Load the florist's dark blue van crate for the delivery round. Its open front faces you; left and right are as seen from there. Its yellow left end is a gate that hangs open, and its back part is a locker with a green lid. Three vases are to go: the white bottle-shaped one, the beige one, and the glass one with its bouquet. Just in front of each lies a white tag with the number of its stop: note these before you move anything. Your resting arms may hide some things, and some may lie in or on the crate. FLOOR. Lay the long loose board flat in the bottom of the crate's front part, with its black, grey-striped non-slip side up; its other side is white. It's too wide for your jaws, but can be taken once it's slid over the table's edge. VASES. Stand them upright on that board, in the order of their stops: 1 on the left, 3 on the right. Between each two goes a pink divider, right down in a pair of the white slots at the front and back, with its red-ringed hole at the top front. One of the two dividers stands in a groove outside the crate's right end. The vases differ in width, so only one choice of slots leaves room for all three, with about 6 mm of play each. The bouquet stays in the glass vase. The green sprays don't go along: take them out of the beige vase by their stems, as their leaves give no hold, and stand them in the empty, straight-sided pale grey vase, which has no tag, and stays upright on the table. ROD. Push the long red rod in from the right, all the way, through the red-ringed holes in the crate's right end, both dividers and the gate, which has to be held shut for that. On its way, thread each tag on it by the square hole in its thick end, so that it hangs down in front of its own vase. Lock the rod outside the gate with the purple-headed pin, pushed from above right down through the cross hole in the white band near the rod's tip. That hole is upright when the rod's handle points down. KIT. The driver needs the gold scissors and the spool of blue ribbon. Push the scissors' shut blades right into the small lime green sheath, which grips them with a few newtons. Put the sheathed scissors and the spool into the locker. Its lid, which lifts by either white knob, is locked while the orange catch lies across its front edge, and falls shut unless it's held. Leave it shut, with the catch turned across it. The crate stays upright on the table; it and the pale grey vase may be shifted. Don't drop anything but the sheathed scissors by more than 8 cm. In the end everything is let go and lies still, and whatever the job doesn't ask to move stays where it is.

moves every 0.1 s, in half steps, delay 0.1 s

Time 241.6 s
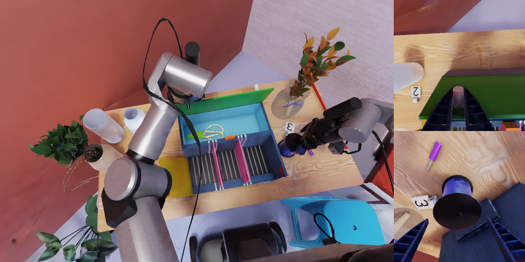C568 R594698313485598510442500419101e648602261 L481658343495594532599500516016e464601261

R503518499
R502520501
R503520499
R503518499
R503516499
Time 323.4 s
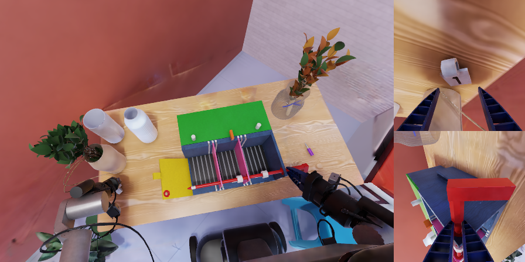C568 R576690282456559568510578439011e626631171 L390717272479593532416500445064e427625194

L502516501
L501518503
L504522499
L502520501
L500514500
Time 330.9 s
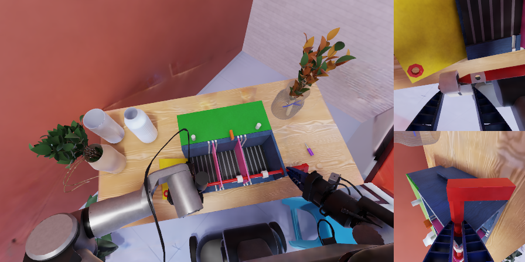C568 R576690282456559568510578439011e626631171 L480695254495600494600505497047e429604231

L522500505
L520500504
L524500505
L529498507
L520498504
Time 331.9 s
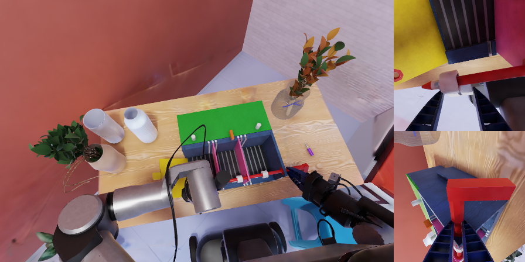C568 R576690282456559568510578439011e626631171 L492695256495600494600505497047e437610240

L518500503
L516498503
L516498503
L514500502
L512500502
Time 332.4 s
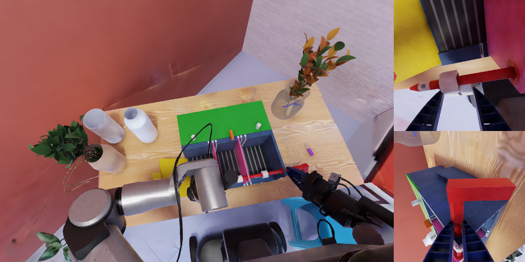C568 R576690282456559568510578439011e626631171 L496695257495600494600505497047e440611243

L508500500
L508500502
L510500503
L510500501
L510500501
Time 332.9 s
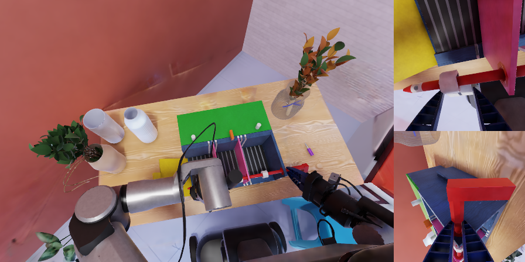C568 R576690282456559568510578439011e626631171 L499695257495600494600505497047e442612244

L510500503
L510500501
L508500500
L510500501
L510500501
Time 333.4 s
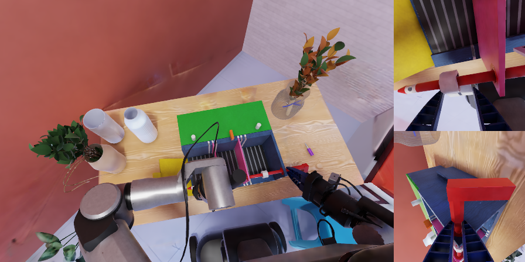C568 R576690282456559568510578439011e626631171 L501695258494600494600505497047e444613246

L510500501
L506500500
L504500499
hold
hold
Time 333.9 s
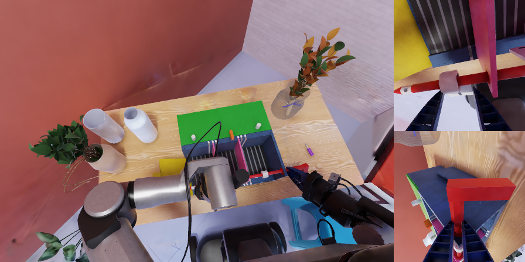C568 R576690282456559568510578439011e626631171 L502695258494600494600505497047e445613246

hold
R500498500503500499521 L503500499501500498516
R500500500503500499521 L503500499501500498516
R501502498500500500515 L500498500500500500513
R501512490
R503512490
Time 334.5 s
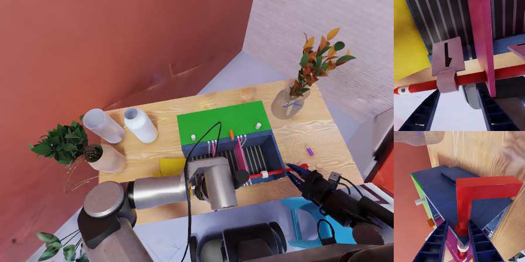C568 R576688283456557570509580441031e626631171 L502695258495600494600505497061e445613246

R504510493
R504506495
R507496490 L500490500
R512488483 L500480500
R511486485 L501480503
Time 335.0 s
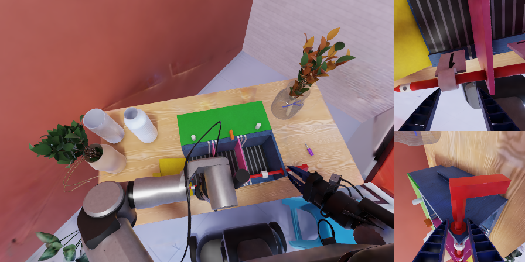C568 R576690281456558568510579439031e626630171 L502694258495600494600505497061e445613247

R511486485 L501480503
R514482483 L501478503
R513484485 L501480503
R508492494 L499490502e498480506
R504496501 Le499484504
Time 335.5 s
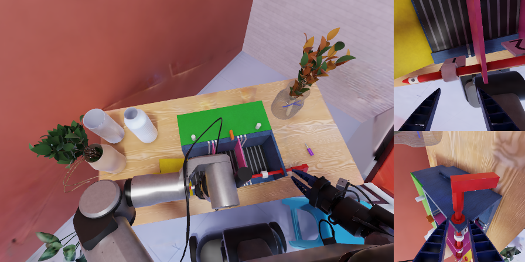C568 R579686277456558568510579439031e629623167 L503689258495600494600505497061e445610248

R501496503
R499496502
hold
hold
hold
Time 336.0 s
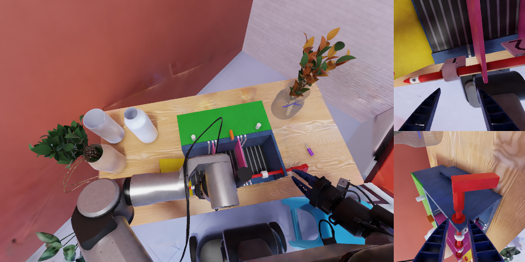C568 R579686277456558568510579440031e630623167 L503688259495600494600505497061e444608247

L470492497496494505500e485490489
L404470493487480515500e456470467
L360450486481472519500e434452448
L387456488485476514500e448458452
L451480495494488506500e477482478
L489496501
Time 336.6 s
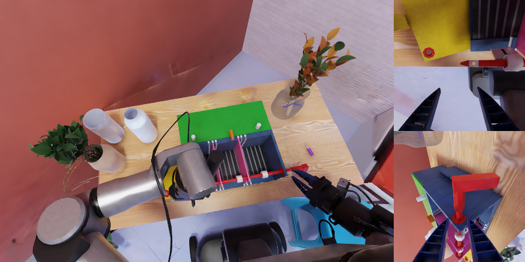C568 R579686277456558569510579440031e630623167 L480680255486597481598516511061e435601240

hold
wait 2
L497502524506496500500e499498497
L482510586524484497500e494494494
L453510665547470496500e488488486
L404492722563462501500e484484483
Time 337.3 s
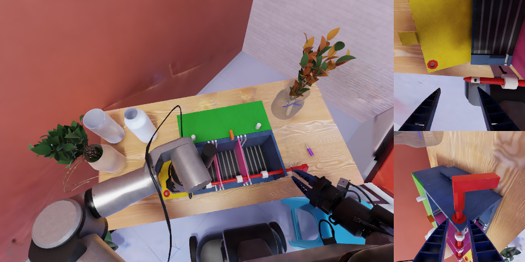C568 R579685277456558569510579440031e630623167 L477682269488599493597513521062e433600238

L356462740571464507500e485480481
L319432726572468516500e484480478
L307412685564474522500e485482481
L333412628550482522500e488486484
L391440569529490515500e493490489
